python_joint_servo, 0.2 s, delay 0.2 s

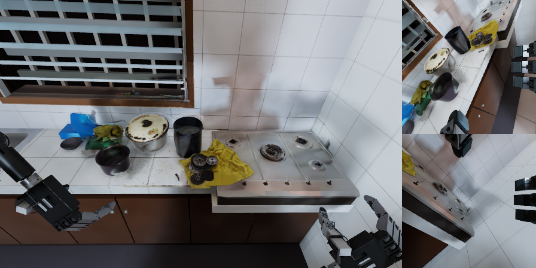R joints 96 -72 -122 -48 85 -126 -8, 391 -468 225, 94 1 -35, -2 100 -4, 114, tips -112 -40 144, -162 -174 131, -137 -196 131, -110 -215 122. L joints -90 -36 -128 100 -93 -136 -33, 457 443 220, 92 0 -39, -12 -95 -28, 114, tips -112 41 144, -162 175 129, -136 196 130, -110 216 121. Torso joints 137. Base. Camera 39 2 823, 79 0 -61, 1 -100 1
right.servo_j([1.670, -1.262, -2.136, -0.842, 1.489, -2.195, -0.145])
right.gripper.move(0.114)
right.move_thumb(-0.112, -0.040, 0.144)
right.move_index(-0.162, -0.174, 0.131)
right.move_middle(-0.137, -0.196, 0.131)
right.move_ring(-0.110, -0.215, 0.122)
left.servo_j([-1.564, -0.633, -2.240, 1.746, -1.631, -2.366, -0.583])
left.gripper.move(0.114)
left.move_thumb(-0.112, 0.041, 0.144)
left.move_index(-0.162, 0.175, 0.129)
left.move_middle(-0.136, 0.196, 0.130)
left.move_ring(-0.110, 0.216, 0.121)
torso.move(0.137)
base.move(0.000, 0.000, 0.000)

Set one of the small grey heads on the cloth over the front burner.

left.move_middle(-0.135, 0.196, 0.130)
base.move(0.017, 0.010, -0.005)
